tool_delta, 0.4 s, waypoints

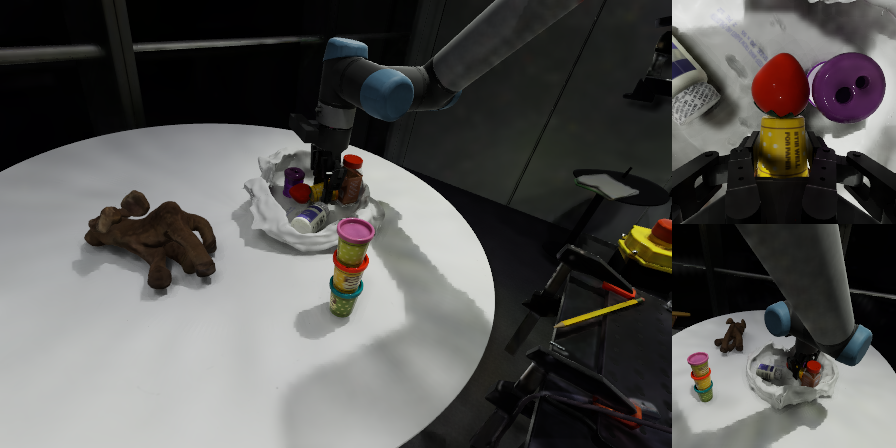R 27 389 697, -3 100 -2, -43 1 90, 41. Camera 420, 8 56 82, 99 -15 0

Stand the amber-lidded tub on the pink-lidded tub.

R508475423509503515460
